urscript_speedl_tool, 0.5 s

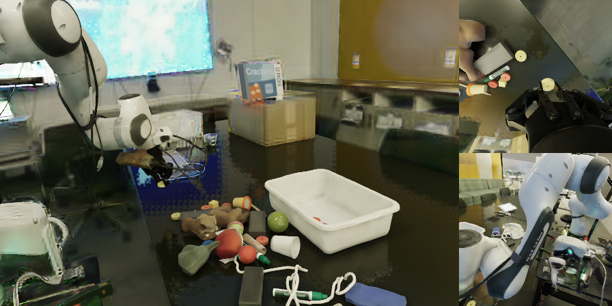R -275 415 1031, 11 95 30, -90 -3 43, 34. Camera 528, -2 30 95, 100 7 0

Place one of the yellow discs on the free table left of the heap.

speedl(in_tool([-0.002, 0.017, 0.103, 0.00, 0.00, 0.00]), a=5)
rq_move(254)
